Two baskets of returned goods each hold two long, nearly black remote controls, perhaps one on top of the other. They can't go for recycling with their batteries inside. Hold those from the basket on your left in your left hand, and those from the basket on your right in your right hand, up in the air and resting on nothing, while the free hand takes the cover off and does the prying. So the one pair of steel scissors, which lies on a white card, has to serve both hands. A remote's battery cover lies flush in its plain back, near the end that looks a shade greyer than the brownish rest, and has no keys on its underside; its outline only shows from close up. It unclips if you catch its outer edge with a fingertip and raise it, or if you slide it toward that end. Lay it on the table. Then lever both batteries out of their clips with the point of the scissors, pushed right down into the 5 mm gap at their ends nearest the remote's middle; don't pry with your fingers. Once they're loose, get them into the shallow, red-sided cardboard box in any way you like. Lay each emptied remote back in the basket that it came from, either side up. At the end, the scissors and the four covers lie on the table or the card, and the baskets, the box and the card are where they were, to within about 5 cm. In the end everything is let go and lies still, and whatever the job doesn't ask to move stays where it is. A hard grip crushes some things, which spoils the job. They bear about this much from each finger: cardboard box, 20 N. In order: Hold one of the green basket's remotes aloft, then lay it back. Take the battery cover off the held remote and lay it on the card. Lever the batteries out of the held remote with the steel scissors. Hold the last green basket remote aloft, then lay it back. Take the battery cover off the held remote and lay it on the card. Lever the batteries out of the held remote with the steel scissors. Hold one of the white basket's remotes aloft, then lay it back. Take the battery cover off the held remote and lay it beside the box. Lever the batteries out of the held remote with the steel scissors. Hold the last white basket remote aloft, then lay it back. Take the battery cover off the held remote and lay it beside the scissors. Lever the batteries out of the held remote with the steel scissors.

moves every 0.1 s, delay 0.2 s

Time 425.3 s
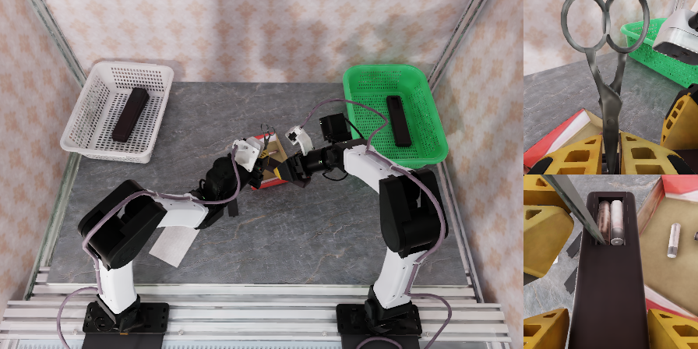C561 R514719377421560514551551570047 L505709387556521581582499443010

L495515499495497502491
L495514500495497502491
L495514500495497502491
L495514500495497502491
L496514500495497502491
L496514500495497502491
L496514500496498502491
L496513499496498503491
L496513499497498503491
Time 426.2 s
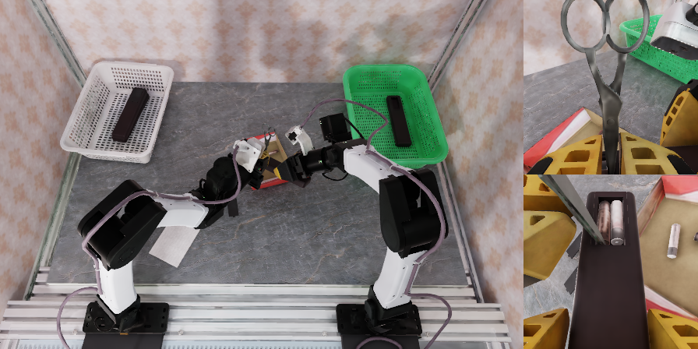C561 R514719377421560514551551570047 L506710387556522580582499443010

L496513499497498503491
L496512499497498503491
L496512499498499503491
L496511499498499503491
L497511499498499503491
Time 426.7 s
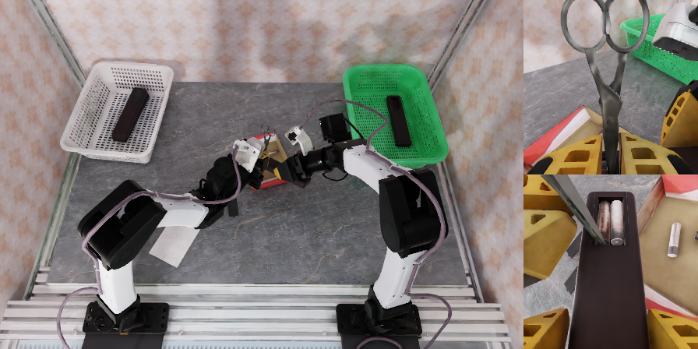C561 R513719377421560514551551569047 L505710387555522580583498444010

L497510499498499503491
L497509499499499503491
L497509500
L497508500
L498508500
L498507500
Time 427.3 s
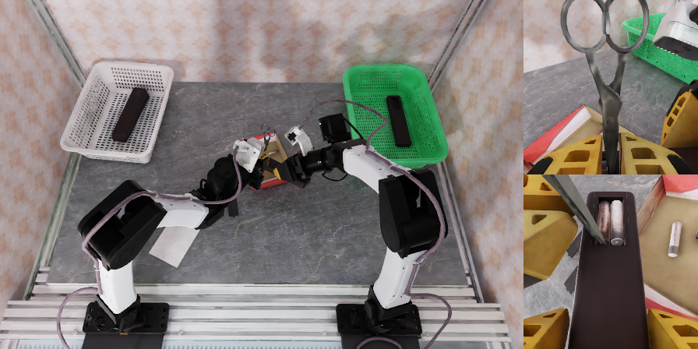C561 R513720377421560513551551569047 L505710387555523581583499444010

L498507500
L498507500
L499507499500501504491
L500506498502502506491
L502505497506504511491
L504504496509505515491
L504504495512506519491
L504503495513507520491
L505503495514508522491
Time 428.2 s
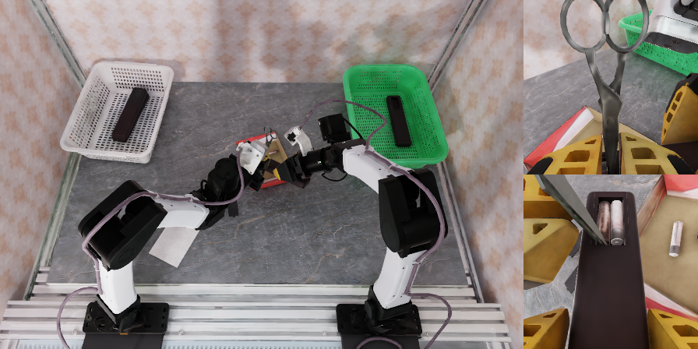C561 R513720377421560513551551569047 L506711386555523580581509442010

L504504495514508523491
L503504496512507519491
L502503497510505516491
R501500502 L501503498506503510491
R501499503 L503501498504503505491
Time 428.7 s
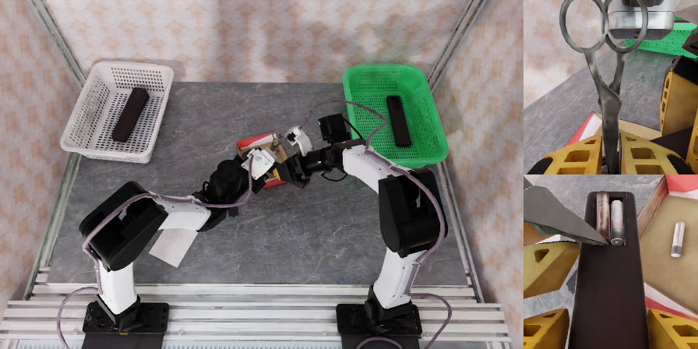C561 R513720376421560512550552569047 L507712385555524580571537440010

R501499503 L505499498502504501491
R500498503 L506499497501504500491
R500498502 L506499497501504499491
R500498502 L506499497500503498491
R500498502 L506499497500503498491
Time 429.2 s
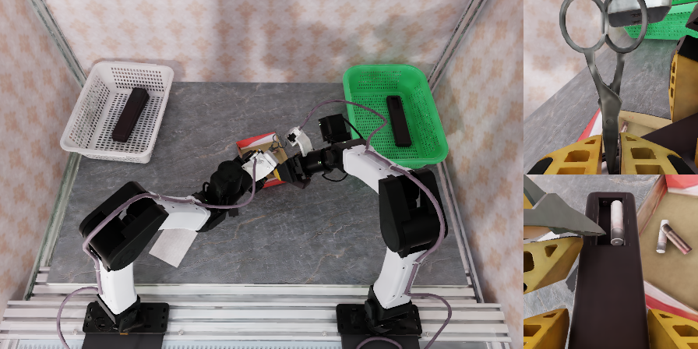C561 R513720376421560512551552569047 L506712385553525581569542441010

R499498502 L505498497500503498491
R499498502 L505499497500503498491
R499498502 L504499498
R499498502 L504499498
R499498502 L504499498
